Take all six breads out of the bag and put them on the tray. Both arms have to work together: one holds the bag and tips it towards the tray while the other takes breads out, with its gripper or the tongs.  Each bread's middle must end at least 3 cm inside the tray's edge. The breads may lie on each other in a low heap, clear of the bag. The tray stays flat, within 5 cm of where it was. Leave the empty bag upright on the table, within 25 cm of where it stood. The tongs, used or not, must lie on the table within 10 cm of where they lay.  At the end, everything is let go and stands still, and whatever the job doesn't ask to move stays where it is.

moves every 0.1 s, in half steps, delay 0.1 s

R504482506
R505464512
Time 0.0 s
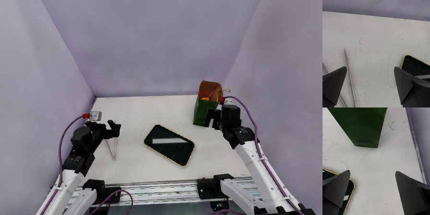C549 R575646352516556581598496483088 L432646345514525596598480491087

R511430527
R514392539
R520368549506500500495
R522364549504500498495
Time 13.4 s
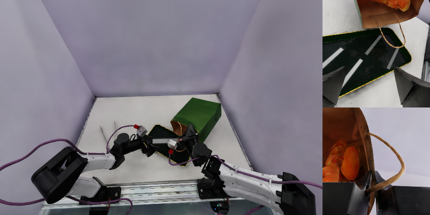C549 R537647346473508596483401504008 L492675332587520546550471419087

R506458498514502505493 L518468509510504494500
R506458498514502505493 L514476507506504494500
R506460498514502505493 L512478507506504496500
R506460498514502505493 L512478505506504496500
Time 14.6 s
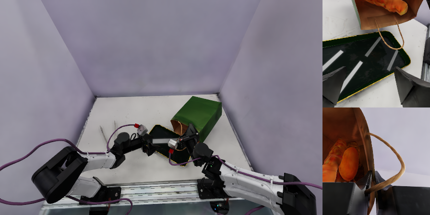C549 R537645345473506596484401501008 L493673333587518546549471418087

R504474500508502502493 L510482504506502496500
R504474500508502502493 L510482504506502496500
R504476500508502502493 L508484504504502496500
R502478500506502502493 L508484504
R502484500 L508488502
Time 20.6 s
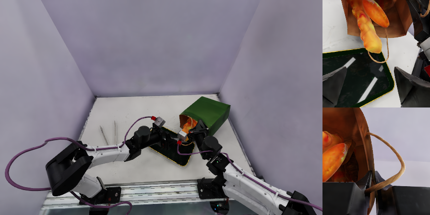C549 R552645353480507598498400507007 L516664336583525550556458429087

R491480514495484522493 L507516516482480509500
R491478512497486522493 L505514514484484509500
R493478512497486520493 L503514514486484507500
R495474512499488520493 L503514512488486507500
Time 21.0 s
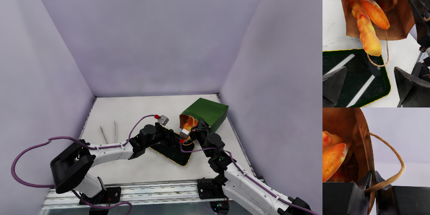C549 R553647355477510597503401511007 L519664337579530553561455435087

R497470512501490520493 L506512510488486507500
R494468510501490520493 L504512510490488508500
R490468508503492518493 L498510510492488506500
R488468505503492516493 L492510510496490506500
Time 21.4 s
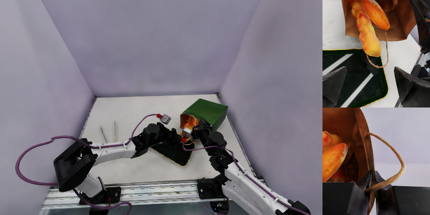C549 R555647356475512596506401514007 L522664338578533554563453438087

R488468503505494514493 L490512508496492506500
R490468504505494514493 L490510508498492506500
R490468504505496514493 L490510508498492506500
R492468504505496514493 L492510508498492506500
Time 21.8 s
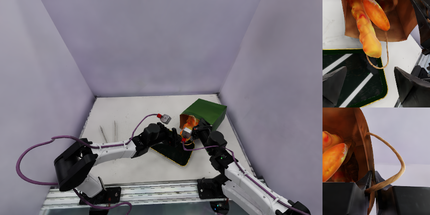C549 R555647356474512596506401514007 L522664338577534554564453439087

R492468504505496514493 L492510508498494506500
R492468504505496514493 L492508508498494506500
R492468504505496514493 L492508508498494506500
R492468504505496514493 L492508508498494504500
R492468504505496514493 L492506508498494504500
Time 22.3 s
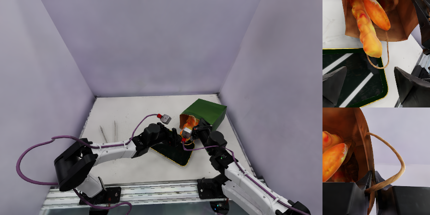C549 R555647356474512596506401514007 L522665338577534554564453439087

R492468504505496514493 L492506508498494504500
R492468504505496514493 L492506508498494504500
R492470504505496512493 L492506508498494504500
R494476502504498508493 L492506508498494504500
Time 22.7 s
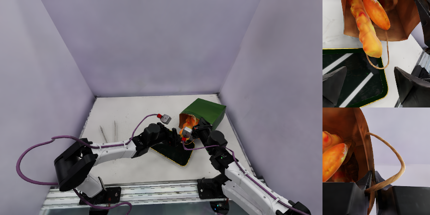C549 R554645356473510596509401513007 L522665338577535554564453439087

R498488500 L492506508498494504500
R500494500 L494504508500494502500
L496502506
L496500506
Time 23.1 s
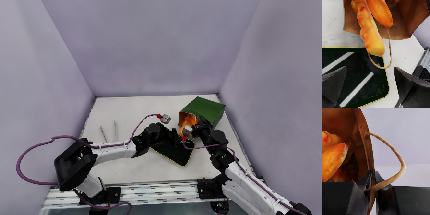C549 R553643356472509596512401512007 L521666338575536555566453441087

L498500504
hold
hold
hold
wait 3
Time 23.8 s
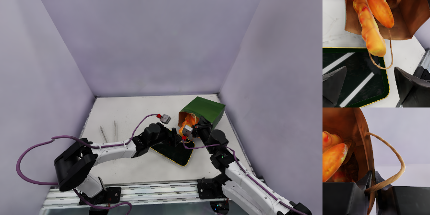C549 R553643356472509596512402512007 L521666338575536556566453441087

L506504508500498504500
L513506517500498506500
L525510529500496510500
L533516533501496512500
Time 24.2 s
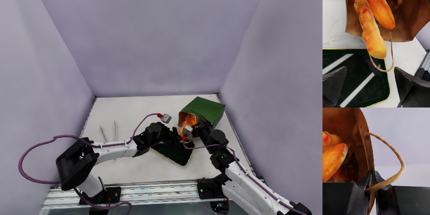C549 R553643356472509596512402512007 L522666340574537557567454442087

L534520536503496514500
L537524534505496516500
L535522530507496518500
L533518525509496516500
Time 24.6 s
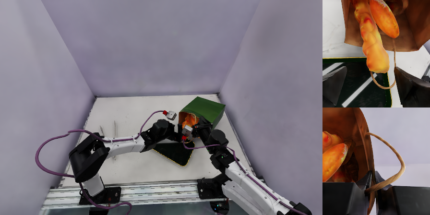C549 R553643356472509596512402512007 L528668346570539559571457444087

L523514519509496514500
L515514517507498512500
L511512515507498512500
L511510515508498510500
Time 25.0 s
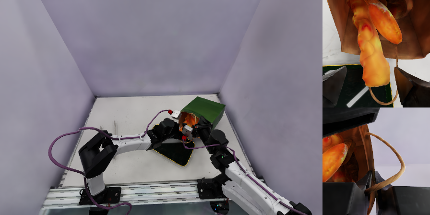C549 R553643356472509596512402512007 L533669350567541562574462444087

L511508513506498510500
L508508506506500508500
L508508506506500510500
L510510506506500510500
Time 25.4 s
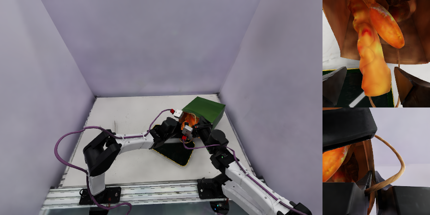C549 R553643356472509596512402512007 L535670352565541564576465445087

L512508507506500508500
L508508502504502506460
L500508500502502506460
L498504500502502506460
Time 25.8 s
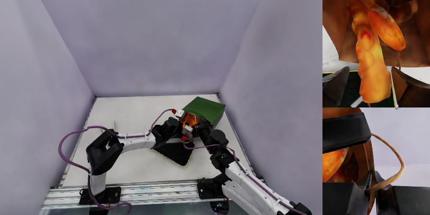C549 R553643356472509595512402513007 L537670353565541564576466445064

L494508502502500508460
L494510500502502506460
L494512500502502508460
L494512500502502508460
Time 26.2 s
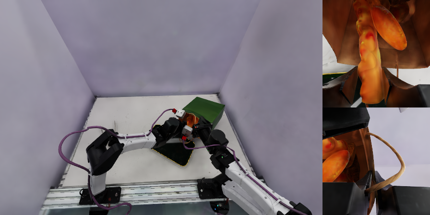C549 R553643356471509595512402513007 L537670353565540565576466445041

L492512500502502508460
L492512500502502508461
L494512500502502508461
L494512500502502508490
L494512500502502508490
L494512500502502508490
L494512500502502508490
L494512500502502508490
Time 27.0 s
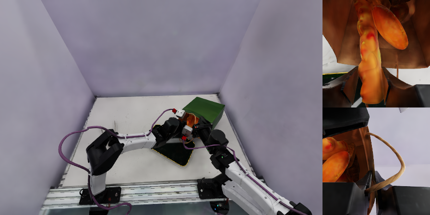C549 R553643356471509595512402513007 L537670353565540565576467445040

L492512500500502506490
L494512500
L494512500
L494512500
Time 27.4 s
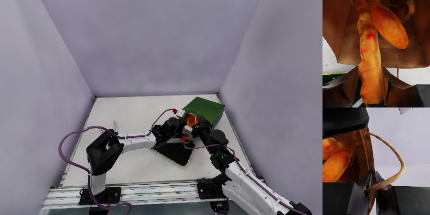C549 R553643356471509595512402513007 L537670353565540565576468444040

L494512500
L494512500
L494512500
L494512498
L494512498
L496512496
L496512496
L496512496
L496512496
L496512496
L496512496
L496510496
L496510496
L496510496
L496510496
L496510496
L494496502
L492482508
L489472512
L487464517
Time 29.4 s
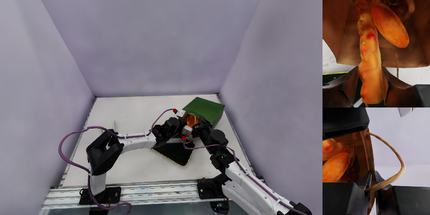C549 R553643356471509595512402513007 L537670352565542564576469443040

R502498502 L483462515
R504498506 L479460511
R508496510 L472454505502496496490
R511496515 L464448498502496494490
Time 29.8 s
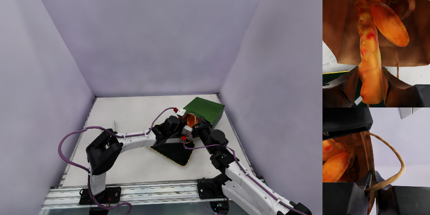C549 R553643356471509595512402513007 L537670352565544562576469442040

R515494519 L456442492502496494490
R515492521 L450440490504494492490
R517494525 L445444482502494494490
R525494527 L441448473502496494490
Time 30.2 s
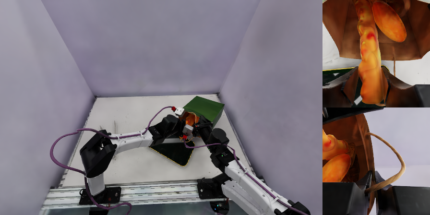C549 R554643358470509595513402513007 L534665351566543562575468442040

R531492531 L436452463
R525484533 L442450451
R510488535502492502493 L450432450504496490490
R506488536502488504493 L450426448509494486490
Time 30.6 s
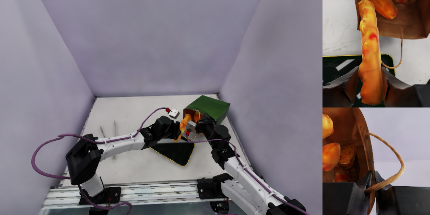C549 R561642363476509597512401512008 L524663345563548561577471443038

R504492534500488502493 L442438453515492489490
R503496532498488502493 L434452459520490491490
R493504526496484502493 L427468477526488493490
R489512522494484502493 L426472495532486493490
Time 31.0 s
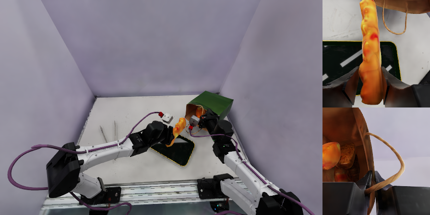C549 R565638368478506597513401509008 L512663337560550562579475444037

R487520515492484502493 L442466505535488490490
R485522513492486502493 L445460516539486486490
R485522513492486502493 L445454524543486482490
R487520513492486502493 L449452524543486482490
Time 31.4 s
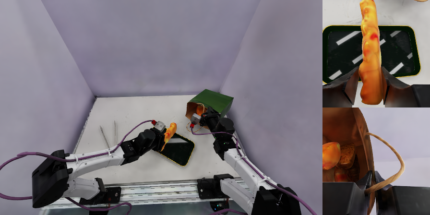C549 R567638370477505597513401508008 L500671333554552566581487443037

R487520511492488502493 L445454528545484482490
R488518509492488502493 L445456532547484482490
R486520507492488502493 L455452530543486480490
R484520505492488502493 L463456530539486478490
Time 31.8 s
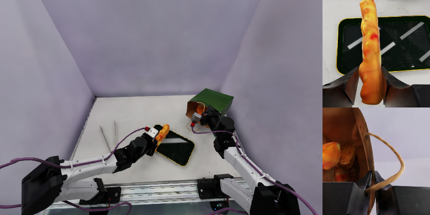C549 R568637372477505597513401508008 L488677332550548572583499444037

R484522503492488502493 L475456531537486476490
R482524503490488502493 L489464530533488471490
R482524503490488502493 L497474528529490471490
R484524503490488502493 L509476530525490471490
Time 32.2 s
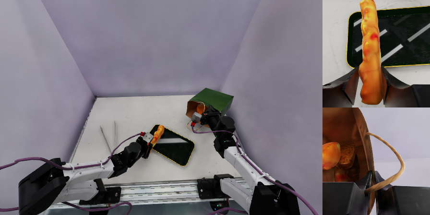C549 R568637372476504597513401508008 L482683332547544576583506445037

R484526503490488502493 L515476531523492471490
R484528503490488502493 L517464529523492469490
R482528501490490502493 L513468525519492471490
R482528501490490502493 L507474518517492475490
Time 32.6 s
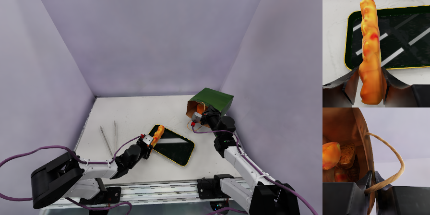C549 R568637372476504597513401508008 L482687333548539578584506446037

R482526501490490502493 L505478516513492479490
R484526501490490502493 L501484512511492480490
R484526501490490502493 L500484510509494482490
R484526501490490502493 L500490508507494484490
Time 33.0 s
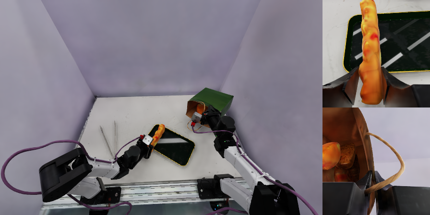C549 R568637372476504597513401508008 L483687335549534580584504447037

R482528501490490502493 L498496506507494486490
R482526501490490502493 L498498506505494488490
R484526501490490502493 L494498504502494490540
R486524501490490502493 L492498502500496492540
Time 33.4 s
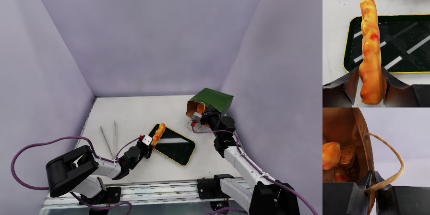C549 R568637372476505597513401508008 L484687336550531581585503447038

R486524501490490502493 L492498500500496492540
R486524501490492502493 L496486504503496488508
R488524501490492502493 L502474506507496486500
R488524501490492502493 L504472508507496484500
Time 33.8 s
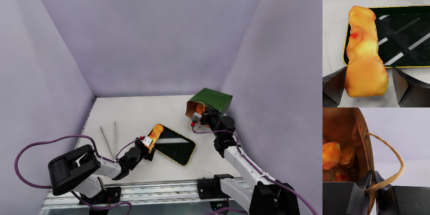C549 R567637372475505597513401508008 L483691335548535580585504447079

R488524501490492502493 L504470508507496484500
R488524501490492502493 L504470508507496484500
R488524501490492502493 L504470508507496484500
R488524501490494502493 L506470508507496484500
R490524502492494502493 L506470508507496484500
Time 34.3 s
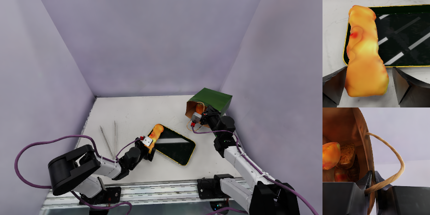C549 R567637372474505596513401509008 L482691334548535580585505447080

R494520500492496502493 L506468508509496482500
R494518498494496502493 L506468508509496482500
R496516498494498500493 L506468508509496482500
R496516498494498500493 L506466508509496482500
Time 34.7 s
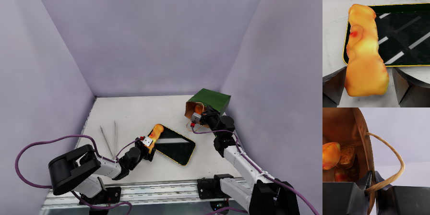C549 R566638373472506596513401510008 L482692334548536580585505447080

R498516498494498502493 L508464510509496482500
R498516498494498502493 L508462510509496480500
R498516498494498500493 L508462510509496480500
R498516498494498500493 L508462510509496480500
R498516498494500500493 L508464510509496482500
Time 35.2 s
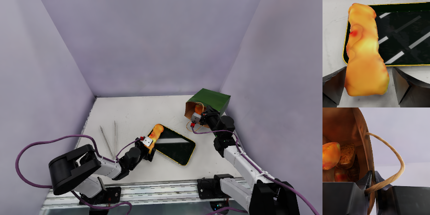C549 R566638373472506596513401510008 L482692334548536580585505447080

R498516498494500500493 L508462510509496480500
R498516498494500500493 L508464510509496482500
R500516498494500500493 L508464510509496482500
R500516498494500500493 L508464510509496482500
R500516498494500500493 L508464510509496482500
R498516498494500502493 L508464510509496482500
R498514498 L506464508509496482500
R500514498 L506468508507496484500
R500512498 L504474506507496488500
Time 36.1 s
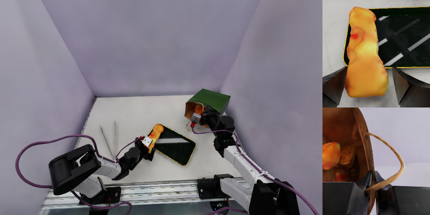C549 R566639373472507596513401511008 L483690335549533581585504447080

R500510498 L504478506504496490500
R498510498 L502482506504498492500
R500510498 L502484506504498492500
R500510498 L502484504504498492500
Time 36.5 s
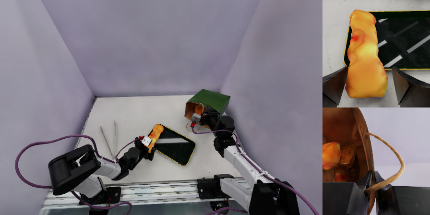C549 R566639373472507596513401511008 L483689335549532581585503448080

R500510498 L502484504502498494500
R498510498 L504488502502498494500
R498510498 L502488502
R500510498 L502490502
R500510498 L502488502
R500510498 L502478500
R498510498 L500468498
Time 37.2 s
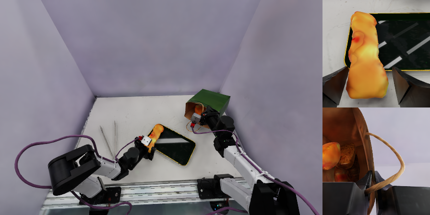C549 R566639373472507596513401511008 L483688335549531582586502448080

R500510498 L498448494
R500510498 L494438490
R492512490498500498493 L493436488
R481514481498500496493 L495438488
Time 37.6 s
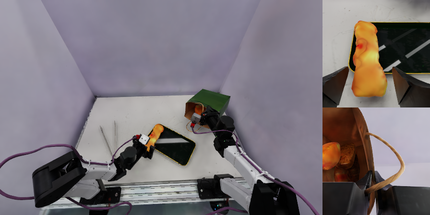C549 R566639373472507596513401511008 L482680335549526583586500449080

R466516464500502490493 L500450490494500506500
R456522450503504484493 L504460490494500506500
R451530436503508480493 L506480490494500506500
R455540432501514476493 L508492492494500506500
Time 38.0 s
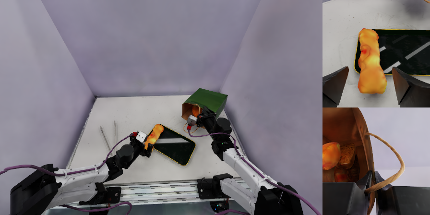C549 R558637369469505595509401508008 L480672334549527583586500450080

R461544430501518474493 L516494497496508498500
R467546430501522472493 L528486501496516492500
R473548433501524470493 L544482504497528482505
R477544435503526468493 L554482506495538476505
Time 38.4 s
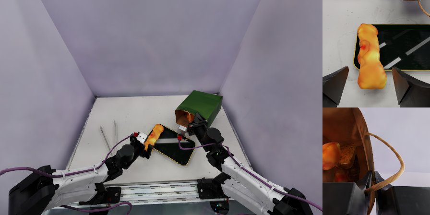C549 R545639358467504594499400504008 L480674333550530581585501448080

R481538439505526470493 L570482505493552468506
R487532443507528472493 L582478502492562460500
R498530456507526476493 L588472496494566458500
R506532464505526478493 L588462492498566456500
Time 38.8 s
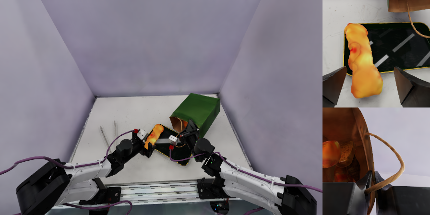C549 R535641348470503595487401499008 L484678335565531570575488435086

R521530479501522484493 L582448492502560458500
R527528489499518486493 L574436495508552460500
R526530495497514488493 L558436497509538468500
R520532495497510488493 L544442496511526476500
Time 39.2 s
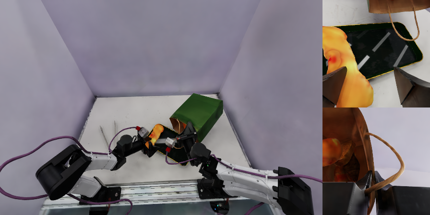C549 R535641345477501597484401497008 L492679334582525552557474422086

R495538474495506488493 L532452497509518484500
R472542451495504488493 L524460503509512488500
R493542476493504486493 L522466505506508490500
R533534516495506486493 L520468507506506492500
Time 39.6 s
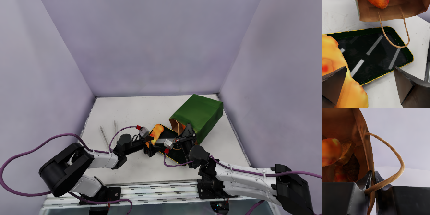C549 R531641341476500597484401496008 L494677333586520547550472418086

R559526535495512488493 L518470509506506492500
R543528522495508488493 L518470509506506492500
R487544477491496484493 L518470509506506492500
R450556450489492481493 L518470509506506492500
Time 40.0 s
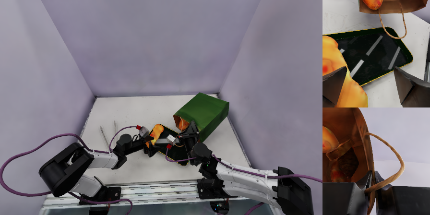C549 R538639345484497599486401495008 L494677333586519546550472418086

R477552477489494481493 L518470509506506492500
R525542517491502484493 L518472509506506492500
R555528534495510488493 L516474507506504494500
R541530522495506488493 L510486502
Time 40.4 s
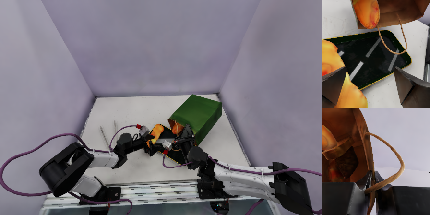C549 R534640343480499598484401496008 L496674334587517546548473417086

R506542500491496484493 L504494500
R490550494489490481493 L504496500
R494550494489492481493 L504496500
R496550494489494481493 L504496500
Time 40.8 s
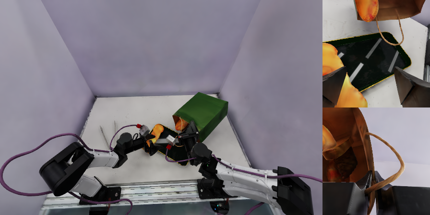C549 R538639345483497599486401495008 L496673334588516546548473417086

R498550494489496481493 L504496500
R498550494489496481493 L504496500
R498550494489496481493 L504496500
R498550494489496483493 L504496500
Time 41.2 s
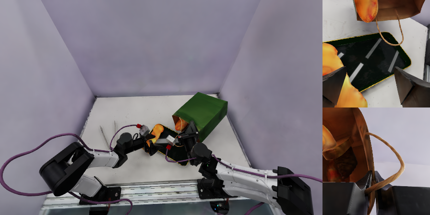C549 R537639345483497598486401495008 L496673334588516545548473416086

R498550494489496481493 L504498498
R498550494489496481493
R498550494489496481493
R498550494489496481493
R481552475489496481493
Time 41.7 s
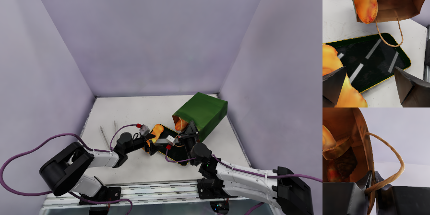C549 R537639345483498598486401495008 L496673334588515545548473416086

R466550458489496483493
R487534481493498488493
R525518517496506494493
R549510532498512496493
